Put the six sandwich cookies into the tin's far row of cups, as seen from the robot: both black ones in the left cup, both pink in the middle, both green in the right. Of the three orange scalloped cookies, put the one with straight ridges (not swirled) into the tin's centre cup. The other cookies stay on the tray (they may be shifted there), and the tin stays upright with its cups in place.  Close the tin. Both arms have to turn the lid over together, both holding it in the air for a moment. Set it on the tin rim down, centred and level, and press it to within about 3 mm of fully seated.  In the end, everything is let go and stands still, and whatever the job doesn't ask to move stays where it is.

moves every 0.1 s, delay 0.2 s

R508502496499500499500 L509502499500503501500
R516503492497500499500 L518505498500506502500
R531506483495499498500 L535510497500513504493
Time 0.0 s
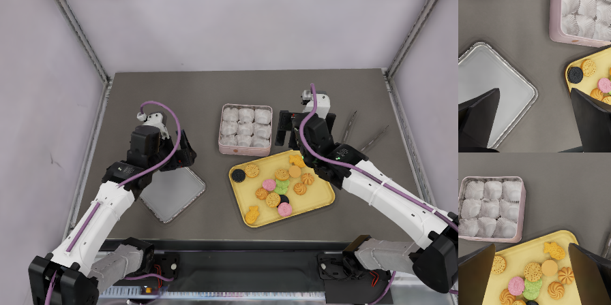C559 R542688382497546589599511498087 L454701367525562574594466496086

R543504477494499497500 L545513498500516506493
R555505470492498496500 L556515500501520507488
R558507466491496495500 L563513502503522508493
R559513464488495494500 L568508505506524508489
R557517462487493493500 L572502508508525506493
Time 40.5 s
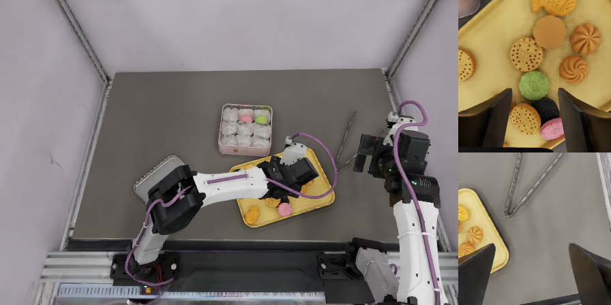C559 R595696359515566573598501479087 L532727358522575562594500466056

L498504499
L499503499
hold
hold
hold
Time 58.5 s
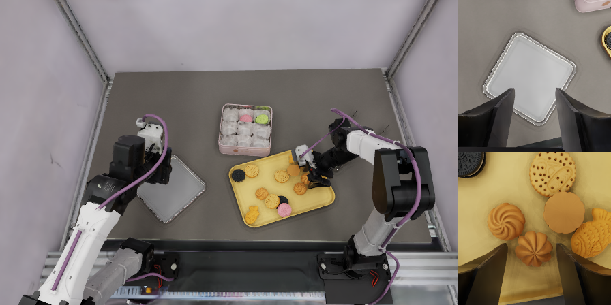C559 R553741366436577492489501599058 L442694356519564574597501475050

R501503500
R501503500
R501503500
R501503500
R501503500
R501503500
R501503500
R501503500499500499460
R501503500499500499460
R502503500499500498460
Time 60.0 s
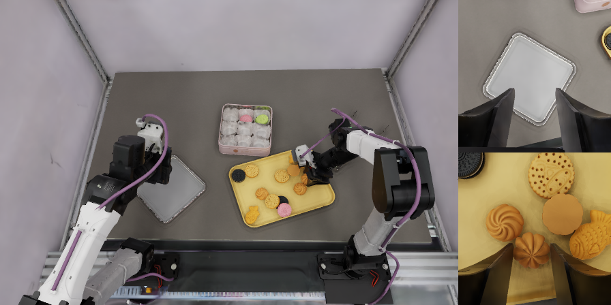C559 R552741366436576492488500599044 L443694356519564574597501475050

R502503500
R503503500
R503503500
R503503500
R502503499
R502503499
R502503499
R503503500
R503503500
R503503500
R503503499
R503491499
R502479499
R501458501
R500437504
R488429516502509498490
R477429522502517499490
R460447531499528499490
R451461542497537500490
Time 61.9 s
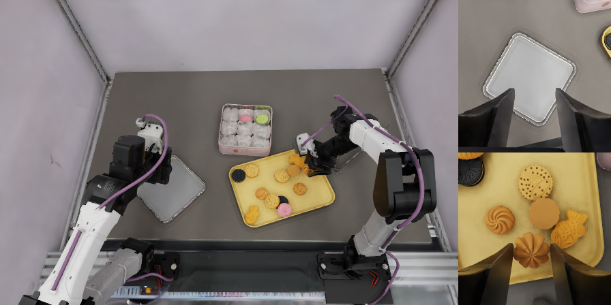C559 R551728371435576495490498600044 L443694356519564574597501475050

R446470555498545500490
R444471567500549501490
R444473575501552501490
R444472578503553502490
R445473576504554503490
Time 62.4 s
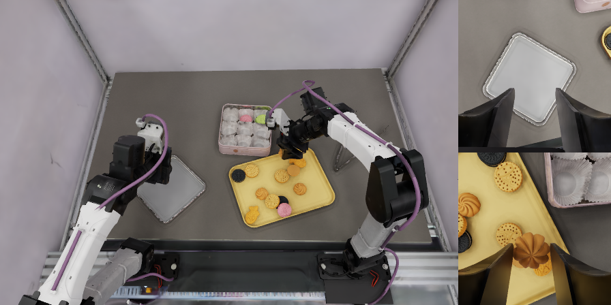C559 R531719383439578513524503597044 L443694356519564574597501475050

R447473574505554503490
R455486566506546503490
R462498559506536503490
R478506543505525503490
R486505534506518503490
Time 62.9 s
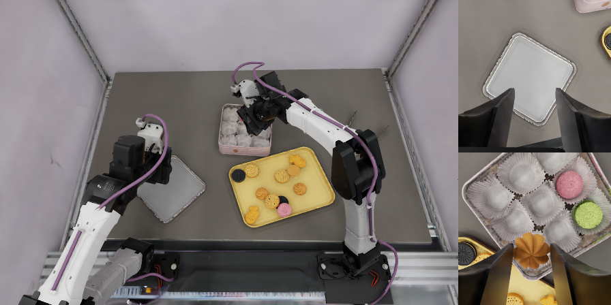C559 R509719405455580539567502574044 L443694356519564574597501475050

R493491525508512504490
R493477522510509505490
R492470520510507505490
R493470517509506505490
R493471516509505505490
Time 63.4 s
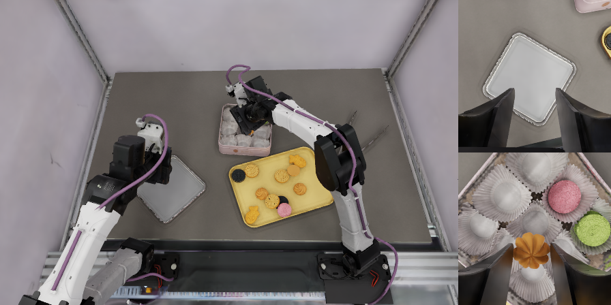C559 R506729411462582543577502564044 L443694356519564574597501475050

R494472515508505504490
R494474514508504504490
R495478510506503503490
R498486505504502502490
R500492501
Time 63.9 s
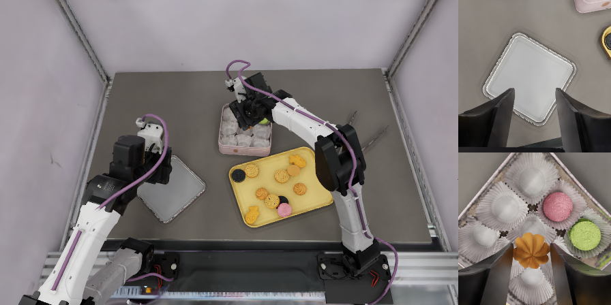C559 R504725415461579548579501562044 L443694356519564574597501475050

R501493500
R501493499
R501493499
R501494499
R501495499
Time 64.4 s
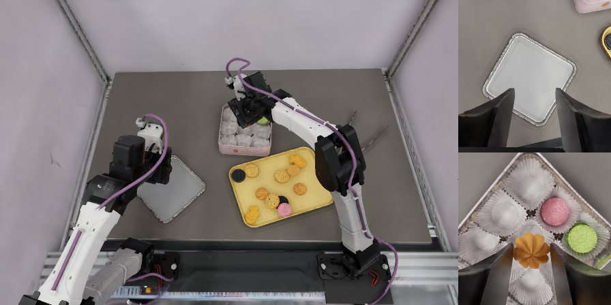C559 R504723416462578550580500560044 L443694356519564574597501475050

R501498499
R501502499
R501504498
R501504498
R501504499
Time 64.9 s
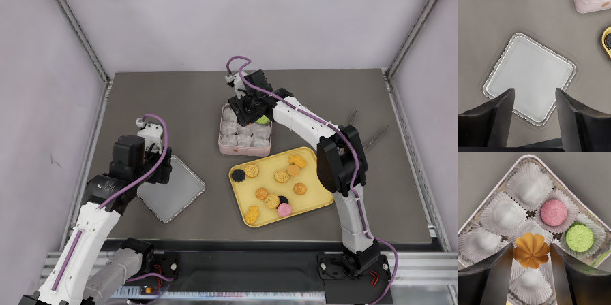C559 R504721416461576551580500560044 L443694356519564574597501475050

R501504499
R501504499
R501504499
R501504499
R501512499
R500518499
R500522499
R498518501
R497515503
R497514504
R497515503
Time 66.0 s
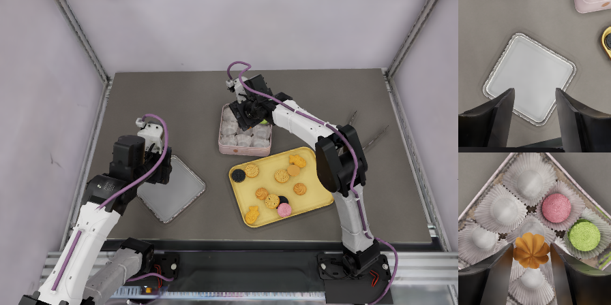C559 R504726415462578550580500560044 L443694356519564574597501475050

R498517503
R498518502
R498518502
R498516502
R499515501
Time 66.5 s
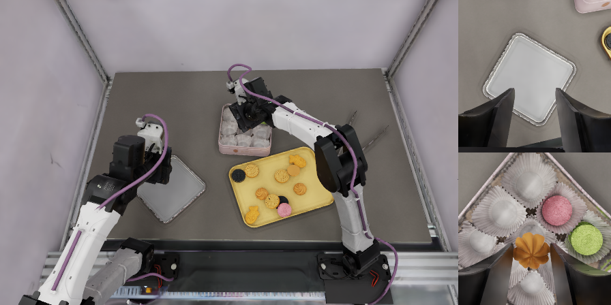C559 R504728415461576551580500560044 L443694356519564574597501475050

R499514501
R499515501
R499514500
R499514501
R499514500
